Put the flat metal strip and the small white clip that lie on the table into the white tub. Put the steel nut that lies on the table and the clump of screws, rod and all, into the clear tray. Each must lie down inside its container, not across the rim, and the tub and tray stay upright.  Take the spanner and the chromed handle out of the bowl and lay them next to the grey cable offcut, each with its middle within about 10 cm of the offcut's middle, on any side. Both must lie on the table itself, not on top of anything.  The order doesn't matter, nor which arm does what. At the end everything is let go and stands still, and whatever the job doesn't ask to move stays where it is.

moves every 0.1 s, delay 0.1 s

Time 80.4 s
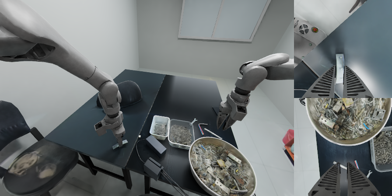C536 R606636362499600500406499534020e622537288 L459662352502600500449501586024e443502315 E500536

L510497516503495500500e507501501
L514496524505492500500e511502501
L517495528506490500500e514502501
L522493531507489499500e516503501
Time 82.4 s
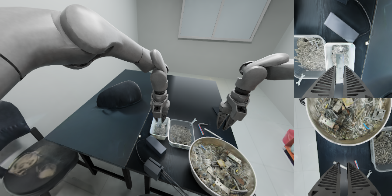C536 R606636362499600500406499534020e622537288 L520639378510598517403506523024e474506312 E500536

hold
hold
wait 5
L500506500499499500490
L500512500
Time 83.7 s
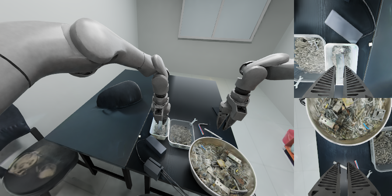C536 R606636362499600500406499534020e622537288 L521645378510598516403506522024e475512312 E500536

L497515500
L497514501
L498514502
L499516501
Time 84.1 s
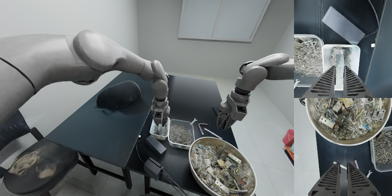C536 R606636362499600500406499534020e622537288 L521650378510598516402506521024e475516313 E500536

L499517500
L499517500
L498517500e497513502
L498514500e496511503
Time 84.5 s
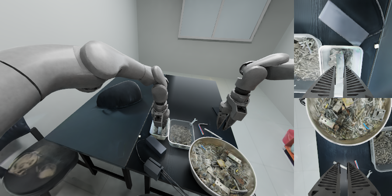C536 R606636362499600500406499534020e622537288 L521656379510598516403506521024e476521313 E500536

L497509499499499500515
L497503500500499500514
L497501499500500500510
L498500500
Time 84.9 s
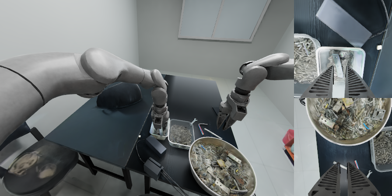C536 R606636362499600500406499534020e622537288 L521659378510598516402506521036e475524314 E500536

L499499502
L499499501
hold
L499495500
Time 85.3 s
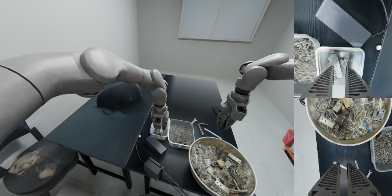C536 R606636362499600500406499534020e622537288 L520659378510598516402506521037e475523314 E500536

L499490501
L500486501500500500492
L500485500500500500492
L500485499500500500494
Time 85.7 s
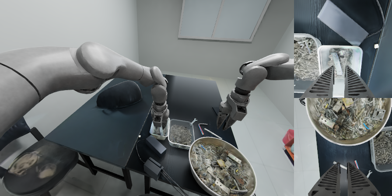C536 R606636362499600500406499534020e622537288 L520655379510598516402506521030e474520314 E500536

L500485499
L500489501
L500489501
L500486500
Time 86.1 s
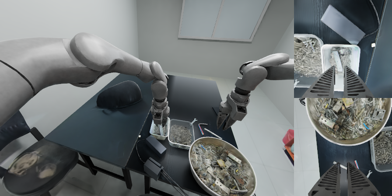C536 R606636362499600500406499534020e622537288 L520650378510598516403506521027e472516314 E500536

L500484500
L499485499
L499490499
L499495499
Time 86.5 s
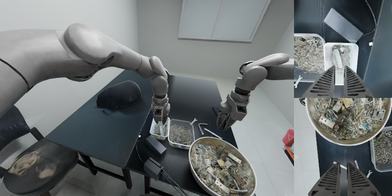C536 R606636362499600500406499534020e622537288 L520644379510598517402506521027e471512314 E500536

L500499498
L500500497
L500500497
hold
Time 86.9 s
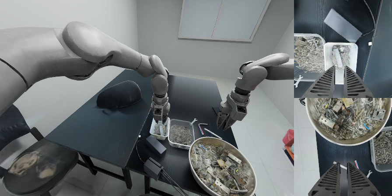C536 R606636362499600500406499534020e622537288 L520644379510598517402506521027e471512314 E500536

hold
hold
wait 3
L464506495495494503500e488498504
L399514479487483506500e462492508
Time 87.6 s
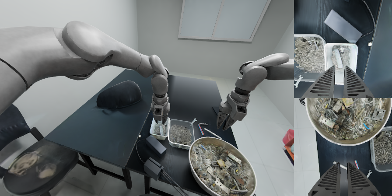C536 R606636362499600500406499534020e622537288 L518644378509598515402506519027e469511314 E500536

L385513472485480507500e454488508
L441502485492489503500e474493503
L487499497498497500500
hold
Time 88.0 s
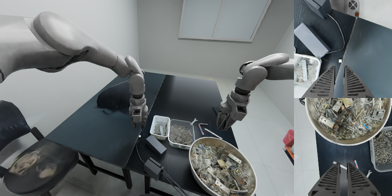C536 R606636362499600500406499534020e622537288 L487648370501600501400501500027e458509316 E500536

hold
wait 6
L500507500
L500513500
L499517501500501501500
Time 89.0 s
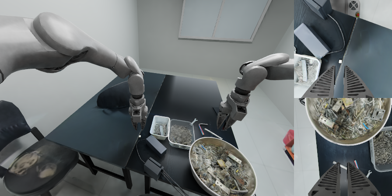C536 R606636362499600500406499534020e622537288 L487649369502600501400502499027e458509316 E500536

L500517501
L500517499500502500500
L499517499
L499512500
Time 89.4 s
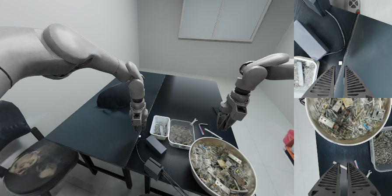C536 R606636362499600500406499534020e622537288 L487655370502600501400502501027e459514317 E500536

L500512500
L499515500
L499517499500502501500
L499517500
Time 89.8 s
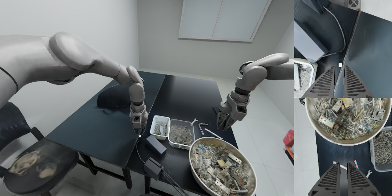C536 R606636362499600500406499534020e622537288 L487660370502600501400502501027e460518317 E500536

L500517499
L500518498
L500513498
L499508499
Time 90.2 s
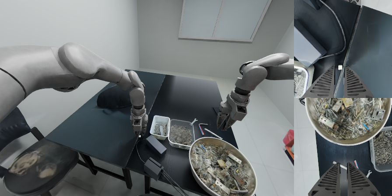C536 R606636362499600500406499534020e622537288 L487665370501600501400501502027e462523317 E500536

L499506500
L499505499500501500495
L499503499500501500495
L499502499500501500492
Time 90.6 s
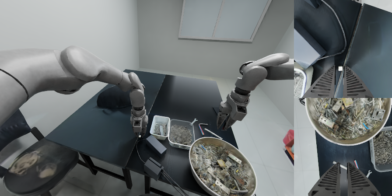C536 R606636362499600500406499534020e622537288 L488667370502600501400502502023e462524317 E500536

L498502499500501501492
L498501500500500501492
L499501500500500501494
L500501500500500500495
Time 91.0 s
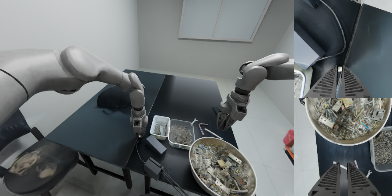C536 R606636362499600500406499534020e622537288 L487667370501600501400501503011e462524317 E500536

L500501499500500500495
L500501499500500500495
L500501499500500500495
L500494499500500500506
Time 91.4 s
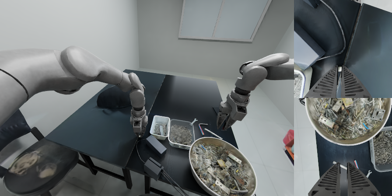C536 R606636362499600500406499534020e622537288 L487667370501600501400501503010e462524317 E500536

L500488499
L500484503
L501483504
L501483502
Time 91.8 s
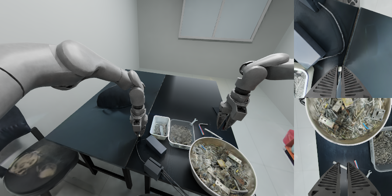C536 R606636362499600500406499534020e622537288 L487663369501600501400501503010e461520317 E500536

L501483502
L502484503
L502484503
L501484502
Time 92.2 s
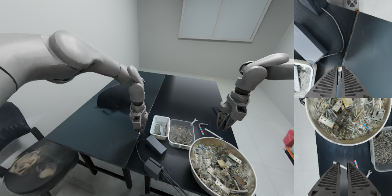C536 R606636362499600500406499534020e622537288 L487658369501600501400501503010e460516317 E500536

L501483501
L502482500
L502482501
L501483501
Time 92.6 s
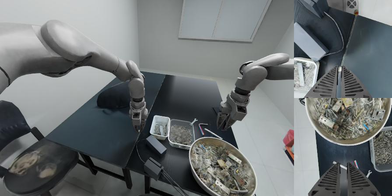C536 R606636362499600500406499534020e622537288 L487652369501600501400501503010e459511317 E500536

L501485501
L502491500
L502495500
L502497500
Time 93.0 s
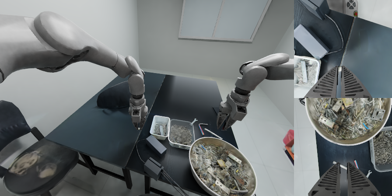C536 R606636362499600500406499534020e622537288 L487648369501600501400501503010e458508316 E500536

L502498500
L502498500
L502498500
hold
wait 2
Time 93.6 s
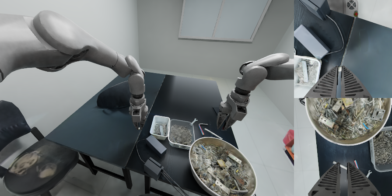C536 R606636362499600500406499534020e622537288 L487647369501600501400501503010e460509316 E500536

hold
L528500506503506499500e513506499
L582500510507516497500e539519496
L595503504507518497500e545524493
L551506495502510499500e526516496
L510507496
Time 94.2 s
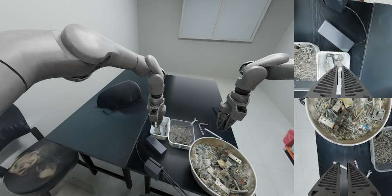C536 R606636362499600500406499534020e622537288 L515646373506599509402504520010e470513315 E500536

L498504500
L499502500
L499502500
L499502500
hold
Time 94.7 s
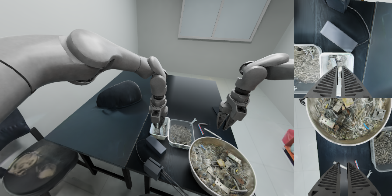C537 R606636362499600500406499534020e622537288 L515647372506599508402504521010e471515314 E500536

hold
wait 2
L499506500501500500490
L499512500
L500515500
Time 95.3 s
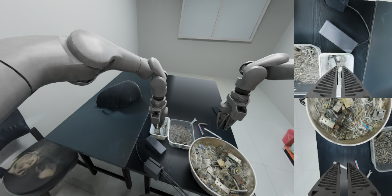C537 R606636362499600500406499534020e622537288 L515648372505599509403503522010e472515314 E500536

L500516501
L501513501
L500513501
L500514501
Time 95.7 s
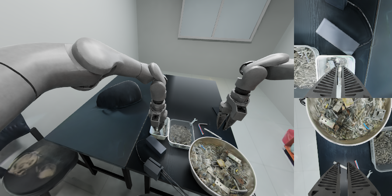C537 R606636362499600500406499534020e622537288 L515654372505599509403503522010e473519314 E500536

L500516500
L501516501
L501513501
L500507500500499500514
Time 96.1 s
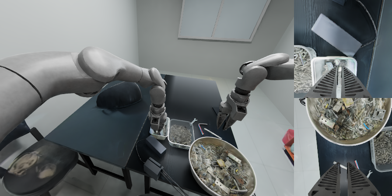C537 R606636362499600500406499534020e622537288 L515659372505599509402503522010e474523314 E500536

L500503500500499500514e496503502
L500501501500499500512
L498501501
hold
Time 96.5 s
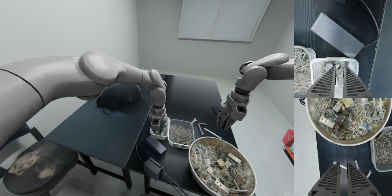C537 R606636362499600500406499534020e622537288 L516660372505599509402503521022e474525314 E500536

hold
hold
L500494500
L500488500
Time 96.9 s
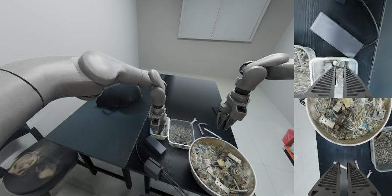C537 R606636362499600500406499534020e622537288 L515660372505599509402503521022e473525315 E500536

L501484501
L501483502
L502487502
L502487503
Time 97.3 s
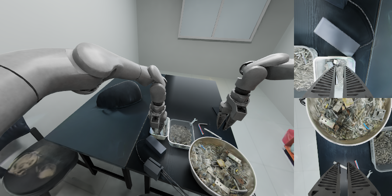C537 R606636362499600500406499534020e622537288 L515655372505599509402503521022e471520315 E500536

L502485502
L501483501
L501483500
L501487501
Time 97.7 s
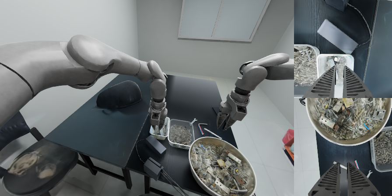C537 R606636362499600500406499534020e622537288 L515650372505599509402503521022e470517315 E500536

L502493501
L502497500
L502499499
L502499499
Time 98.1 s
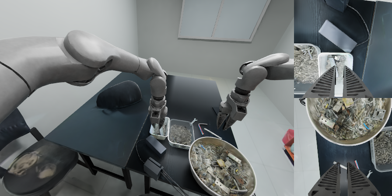C537 R606636362499600500406499534020e622537288 L515647372505599509402503521022e469515315 E500536

L502499499
L502499500
L501499500
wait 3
L492499499e494497502
L471497498499501502500e480491504
L444493498498502504500e462485506
L426487490496503504500e447478505
L420483482496503503500e435474499
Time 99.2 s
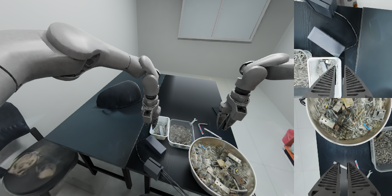C537 R606636362499600500406499534020e622537288 L500645370502600506403500524022e459510316 E500536

L424479476497504501500e430473493
L435478471497504500500e432476486
L450479471498504499500e441481482
L464483476499504498500e453487482
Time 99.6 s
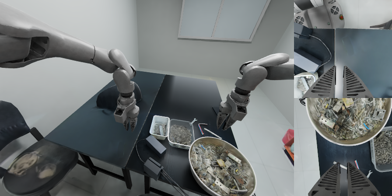C537 R606636362499600500406499534020e622537288 L472638359500600501405500530022e434501313 E500536

L479489485500503498500e470492487
L492495494e488497494
L498499499
L498501500
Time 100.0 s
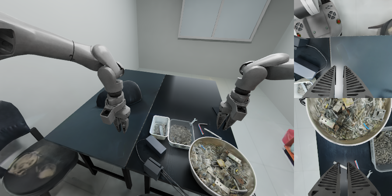C537 R606636362499600500406499534020e622537288 L465634353502600501406501533022e423497308 E500536

L498502500
L498502500
L498502500
hold
hold
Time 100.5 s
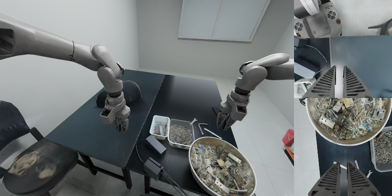C537 R606636362499600500406499534020e622537288 L465634353502600501406501533022e423497308 E500536

hold
hold
hold
hold
